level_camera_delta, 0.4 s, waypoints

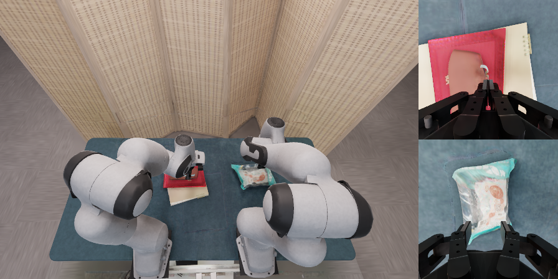R 268 969 525, 0 100 -1, 5 -1 -100, 42. L -101 1049 492, 0 100 0, 4 0 -100, 1. Camera 1159, 1 82 57, 100 -1 0

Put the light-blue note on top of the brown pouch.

R500500500500500500499 L473515535500501500499
